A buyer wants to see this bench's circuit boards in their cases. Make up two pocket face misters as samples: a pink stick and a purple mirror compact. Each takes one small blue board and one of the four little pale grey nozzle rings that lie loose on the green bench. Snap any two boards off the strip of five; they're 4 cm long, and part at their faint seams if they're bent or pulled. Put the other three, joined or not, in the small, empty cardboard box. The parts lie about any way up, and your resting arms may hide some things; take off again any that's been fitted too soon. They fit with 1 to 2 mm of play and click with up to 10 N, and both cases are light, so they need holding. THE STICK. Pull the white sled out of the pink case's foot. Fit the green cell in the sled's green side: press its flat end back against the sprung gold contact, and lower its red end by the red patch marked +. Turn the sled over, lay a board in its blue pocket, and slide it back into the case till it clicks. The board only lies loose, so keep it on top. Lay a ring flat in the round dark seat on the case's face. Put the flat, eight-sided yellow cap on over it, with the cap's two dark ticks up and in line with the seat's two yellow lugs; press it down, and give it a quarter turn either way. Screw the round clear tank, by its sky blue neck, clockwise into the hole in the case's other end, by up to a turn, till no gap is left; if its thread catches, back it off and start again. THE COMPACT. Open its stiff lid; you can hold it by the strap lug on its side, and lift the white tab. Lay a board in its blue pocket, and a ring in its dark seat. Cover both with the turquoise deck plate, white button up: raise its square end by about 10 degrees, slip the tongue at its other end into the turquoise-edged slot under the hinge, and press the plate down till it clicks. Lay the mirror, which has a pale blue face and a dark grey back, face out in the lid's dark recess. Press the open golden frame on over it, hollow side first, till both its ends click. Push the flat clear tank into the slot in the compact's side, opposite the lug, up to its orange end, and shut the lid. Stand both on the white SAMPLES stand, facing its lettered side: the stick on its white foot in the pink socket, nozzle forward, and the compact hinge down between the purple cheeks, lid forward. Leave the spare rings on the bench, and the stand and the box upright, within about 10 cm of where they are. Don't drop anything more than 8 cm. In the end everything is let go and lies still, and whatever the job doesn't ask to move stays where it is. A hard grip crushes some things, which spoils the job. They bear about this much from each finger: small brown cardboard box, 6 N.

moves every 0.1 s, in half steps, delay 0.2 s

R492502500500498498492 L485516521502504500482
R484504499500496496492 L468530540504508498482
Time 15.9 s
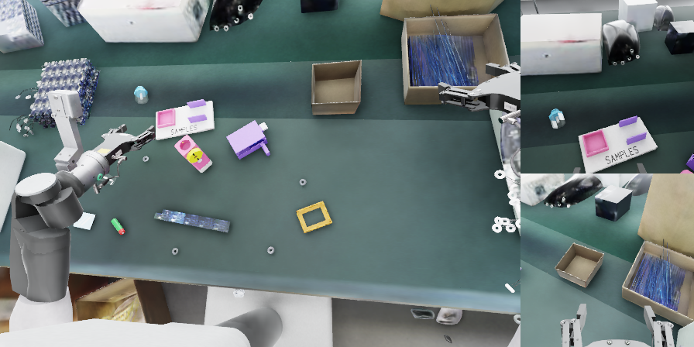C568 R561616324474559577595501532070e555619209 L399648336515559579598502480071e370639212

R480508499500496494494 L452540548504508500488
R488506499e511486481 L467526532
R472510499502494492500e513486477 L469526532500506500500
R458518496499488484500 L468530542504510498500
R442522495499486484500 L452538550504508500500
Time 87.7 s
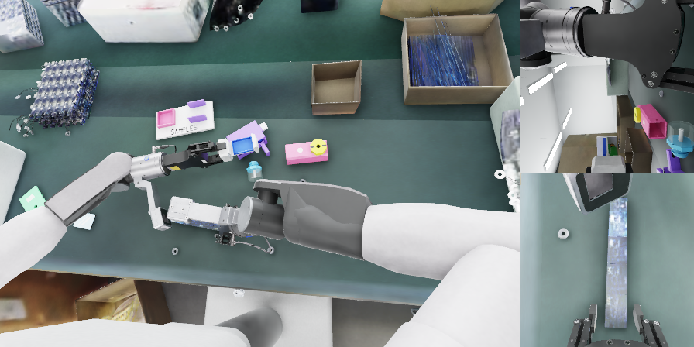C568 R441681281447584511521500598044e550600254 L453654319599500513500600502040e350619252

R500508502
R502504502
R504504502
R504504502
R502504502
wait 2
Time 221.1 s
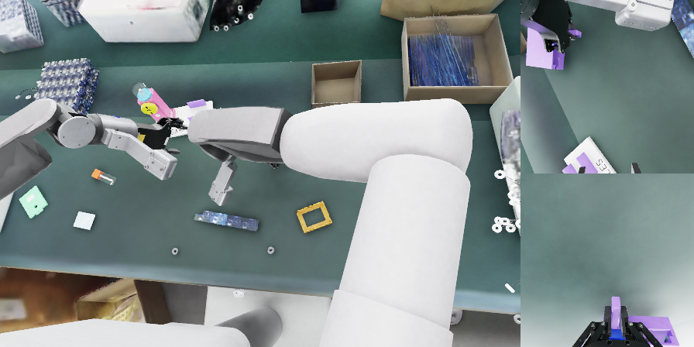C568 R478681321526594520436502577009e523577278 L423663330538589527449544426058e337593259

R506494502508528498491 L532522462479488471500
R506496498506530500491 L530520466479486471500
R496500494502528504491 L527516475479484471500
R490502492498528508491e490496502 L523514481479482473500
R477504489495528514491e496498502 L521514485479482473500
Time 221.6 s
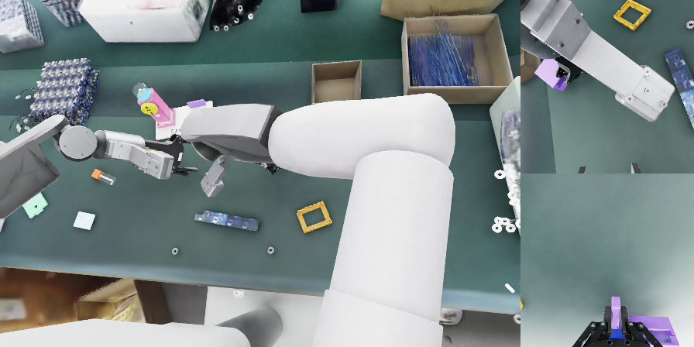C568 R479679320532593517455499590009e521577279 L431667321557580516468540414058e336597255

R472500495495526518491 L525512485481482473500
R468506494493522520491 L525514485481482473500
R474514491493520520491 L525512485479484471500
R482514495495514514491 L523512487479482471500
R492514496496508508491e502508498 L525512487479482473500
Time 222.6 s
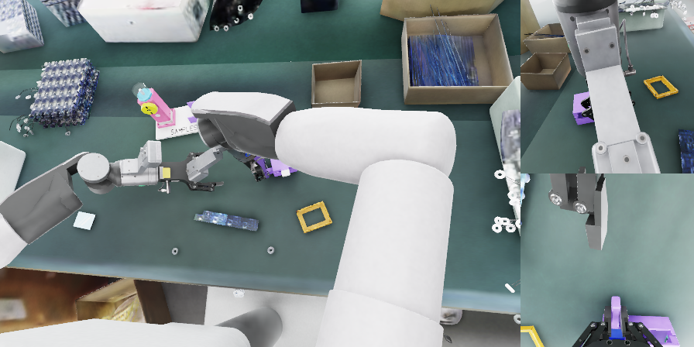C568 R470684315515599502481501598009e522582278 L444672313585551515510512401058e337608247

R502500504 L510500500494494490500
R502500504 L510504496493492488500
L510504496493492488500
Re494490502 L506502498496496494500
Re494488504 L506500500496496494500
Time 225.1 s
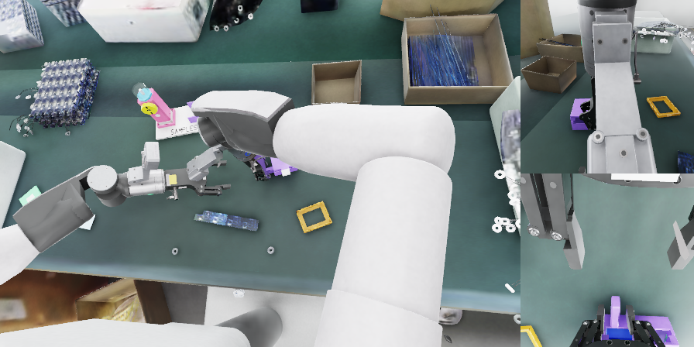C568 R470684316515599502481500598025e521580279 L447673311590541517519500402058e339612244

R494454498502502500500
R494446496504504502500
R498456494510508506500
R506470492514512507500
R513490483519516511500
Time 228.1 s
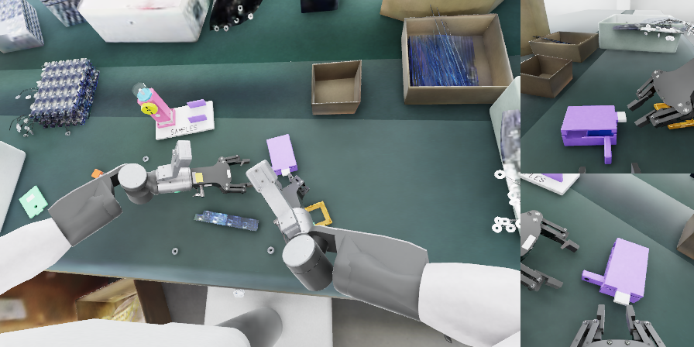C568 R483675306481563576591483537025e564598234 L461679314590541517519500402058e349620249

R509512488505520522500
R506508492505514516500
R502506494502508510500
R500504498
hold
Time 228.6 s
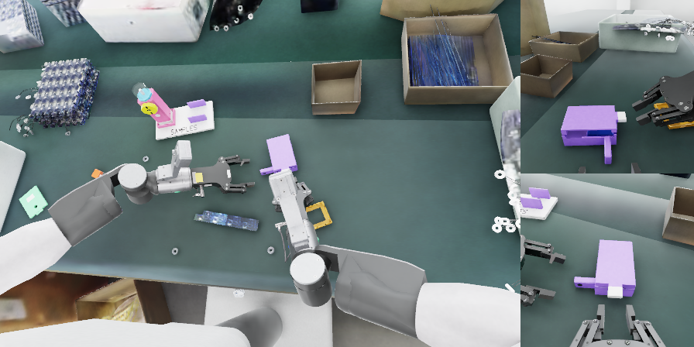C568 R485676305484554583598500519025e563602229 L461679314590541517519500402058e349620249

hold
hold
hold
L504502500500500500472
L510502502500500500472
L514502501500500500482
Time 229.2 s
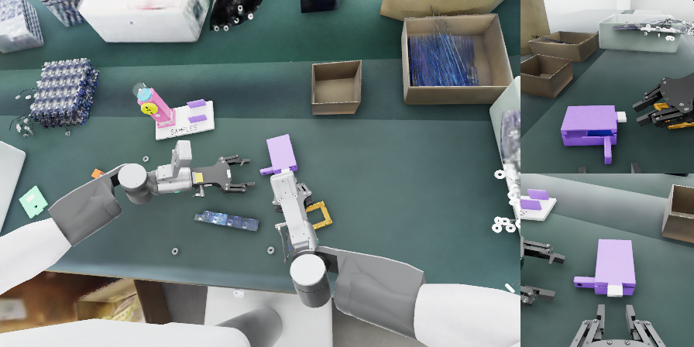C568 R485676305484554583598501519025e563603229 L461680314590541517519500402049e350620249

L514502503
L514504503
L514504503
L512504501
L512504501
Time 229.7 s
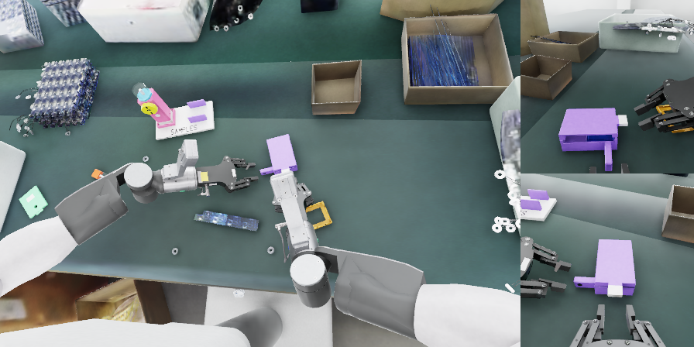C568 R485676305484553583598501519025e563603229 L464680314590541517519500402031e352621250

L514504501
L514504503
L514504503
L514504503
L510502500
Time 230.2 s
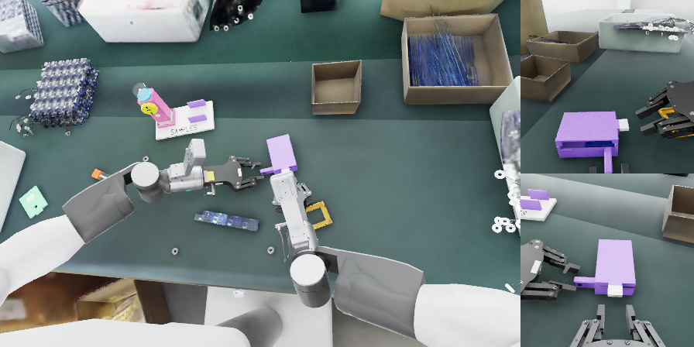C568 R485676305484553583598501519025e563603229 L467681315590541517519500402031e354622251

L508502502
L510504502
L514506501
L514506501
L510504502
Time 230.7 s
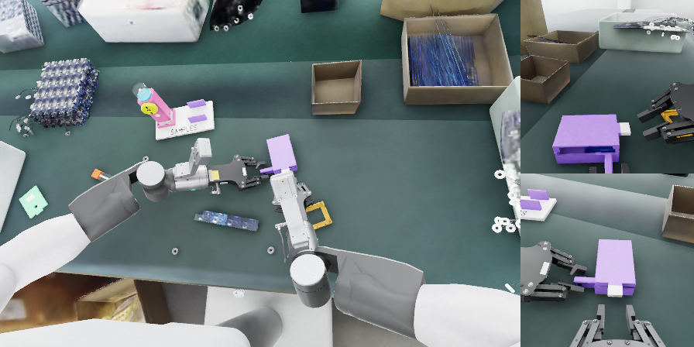C568 R485676305484553583598501519025e563603229 L471683316590541517519500402031e357623252

L508502502
L508504504
L506502502
hold
hold
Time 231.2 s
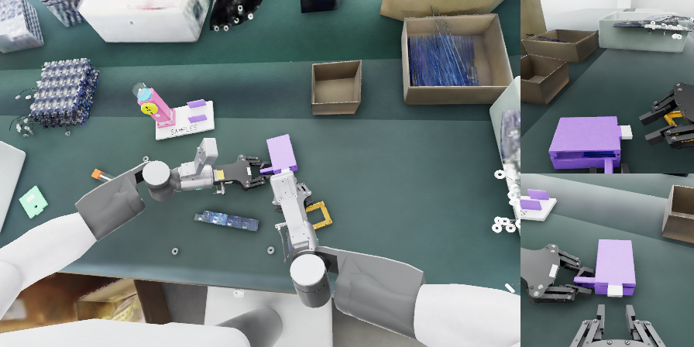C568 R485676305484553583598501519025e563603229 L473684316590541517519500402031e359624253

hold
L500498500500500500469
L500498500500500500469
L500498500500500500482
L500500500500500500491
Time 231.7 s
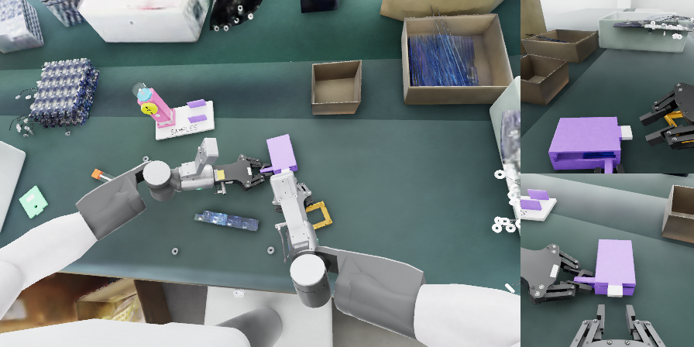C568 R485676305484553583598501519025e563603229 L473684316590541517519500402015e359624253

L500500500500500500491
L500500500500500500491
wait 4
R500506502500500500474
R498512506500500500474
R496520510500500502486
R495526514
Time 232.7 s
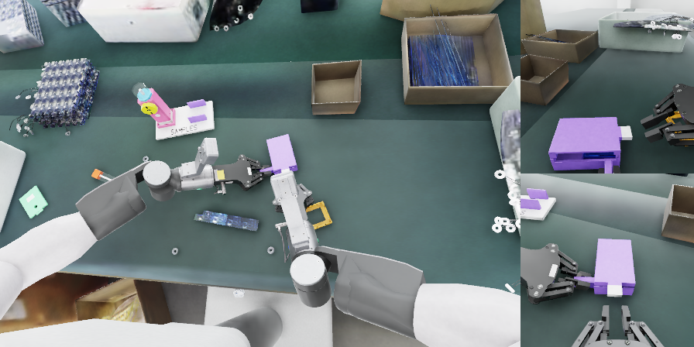C568 R485677305484554583598500519007e563603229 L473684316590541517519500402010e359624253

R495524520
R493520522
R495506524
R495494526
R497472520
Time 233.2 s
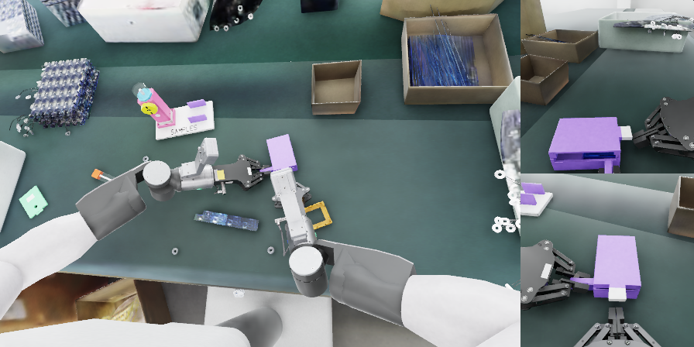C568 R484683310483554583598501519000e560606232 L473684316590541517519500402010e359624253

R499458512
R497440516
R495428524
R492424540e506486500
R490428549e502492506
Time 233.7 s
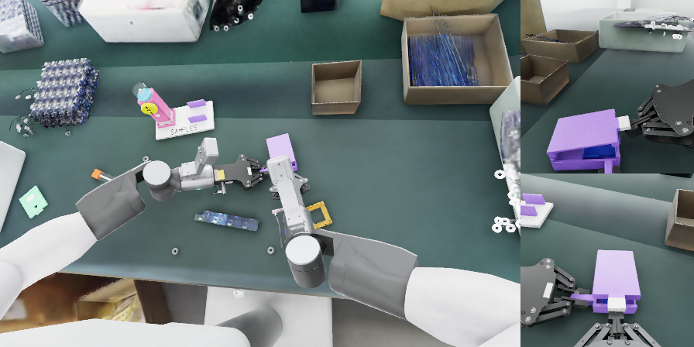C568 R483675313484555582598501519000e561604233 L473684316590541517519500402010e359624253

R489440557
R487446563
R486456573
R486466575
R490480549
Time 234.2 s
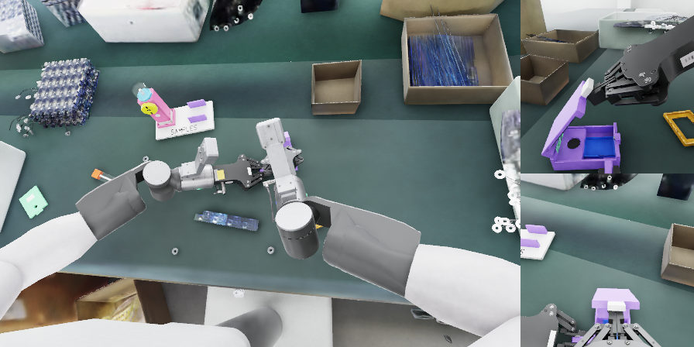C568 R481661325483554582598501519000e561602236 L473684316590541517519500402010e359624253

R490490549e481516519
R487500559
R492500544
R492506538
R492512540
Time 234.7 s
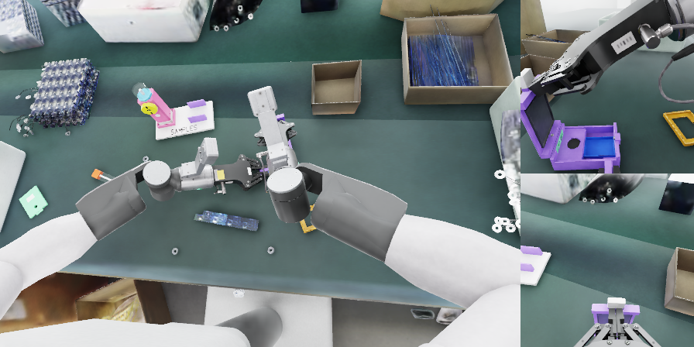C568 R478659339483554583598501519000e556605243 L473684316590541517519500402010e359624253

R492512538
R495508526
R495508520
R497508520
R497508518
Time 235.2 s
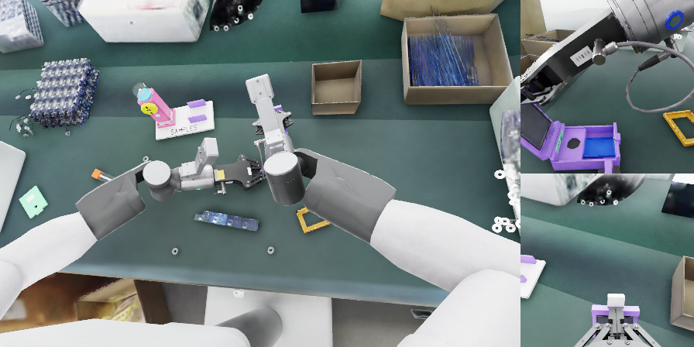C568 R477662347483553583598501519000e552606247 L473684316590541517519500402010e359624253

R497506514
R497504512
R498500508
R498502508
R498504510
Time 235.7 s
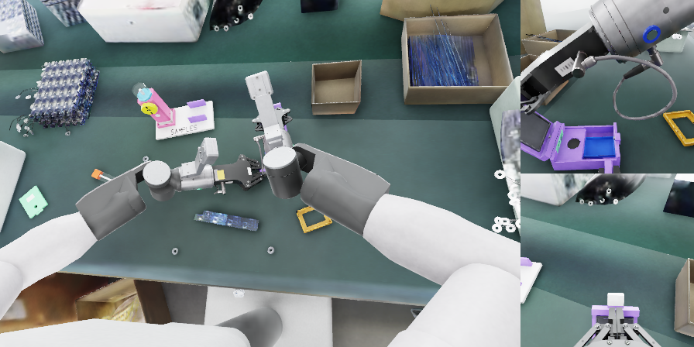C568 R476664350484554583598501519000e549608249 L473684316590541517519500402010e359624253

R499504512
R498502508
R498498504e496508496
R498496502e498508496
hold
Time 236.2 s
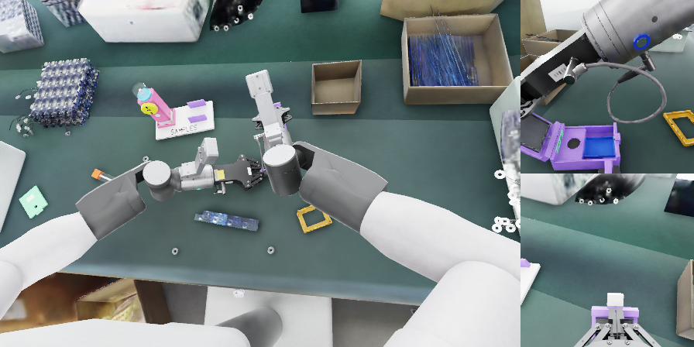C568 R476665352484554583598501519000e548608250 L473684316590541517519500402010e359624253

hold
hold
R500496494500500500540
R502490490500500500540
R505484478498496498534
R504480466498492498515
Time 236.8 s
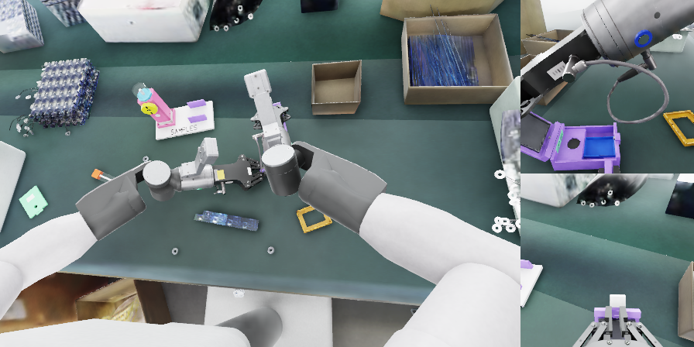C568 R475664352483553583598501519018e549609249 L473684316590541517519500402010e359624253

R498482452496484496500
R495492440494476492500
R493502432494470490500
R493508430492468490500
R498506458494482494500e519490477
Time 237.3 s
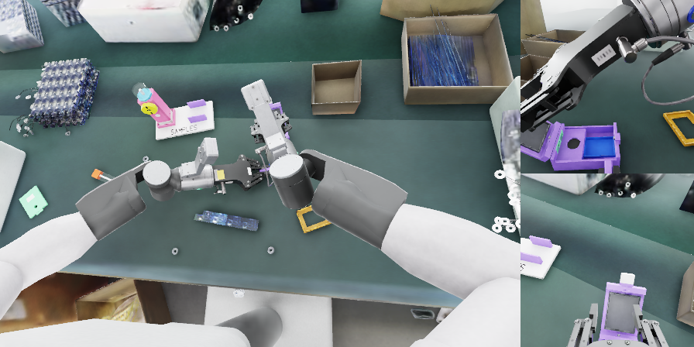C568 R474662340474558577594498533042e555604244 L473683316590541517519500402010e359624253

R500502462496482494500e517490477
R491510440492472492500
R498508456494482494500
R496504460496480494500
R489508442494470492500
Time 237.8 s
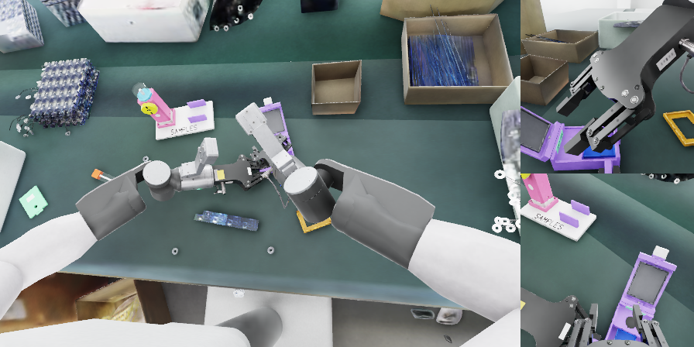C568 R472665326462565566584496554042e561599238 L473683316590541517519500402010e359624253

R498506460496482494500
R498504460496482494500
R491508440494470490500
R496504460496480494500
R496504462496482494500
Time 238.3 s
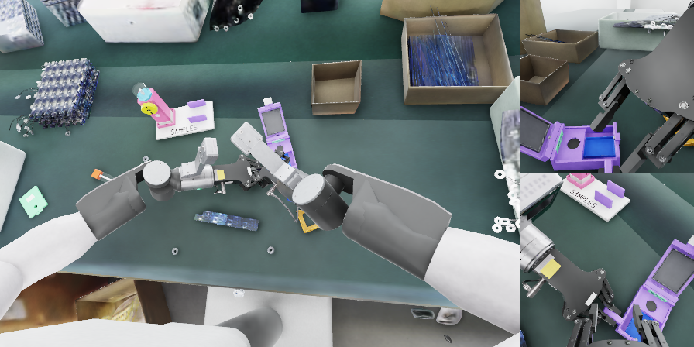C568 R470668311452571551568495573042e564594235 L473683316590541517519500402010e359624253

R491508442494472490500
R494504458494480494500e504498490
R496504462494480494500e504500490
R493512442492472492500
R494508458496482496500
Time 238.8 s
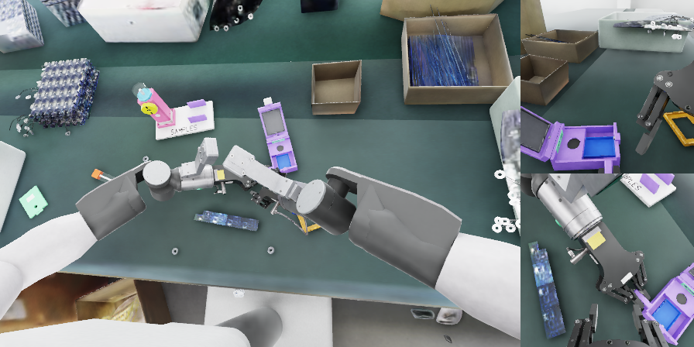C568 R468669301448576538554495584042e566592233 L473683316590541517519500402010e359624253

R494504466498484496500
R494504458496478494500
R494504458494480494500
R497500480498490496500
R495500482498490496500
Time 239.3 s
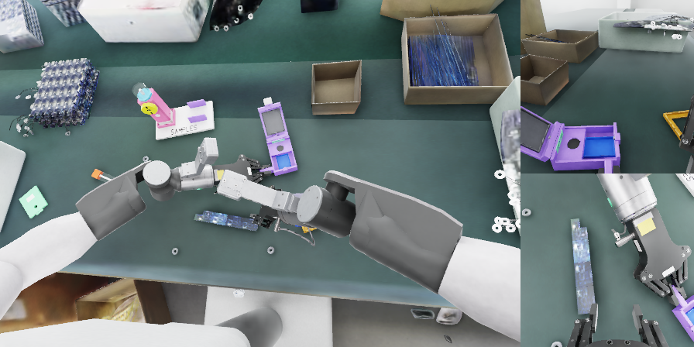C568 R466672289446581523537498593042e566591233 L473684316590541517519500402010e359624253

R495502478498488496500
R495502480498490498500
R495500482498492498500
R495500486500492498500
R496498490500494498500
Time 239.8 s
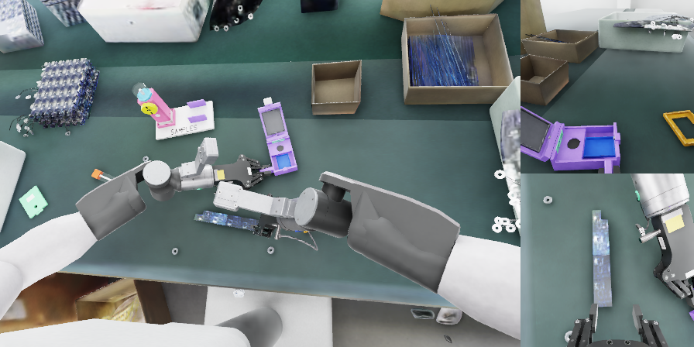C568 R466673284446583516528500596042e566590234 L473684316590541517519500402010e359624253

R496500490500494500500
R496500490500494500500
R497500488498494498500
R498498494
R496496498
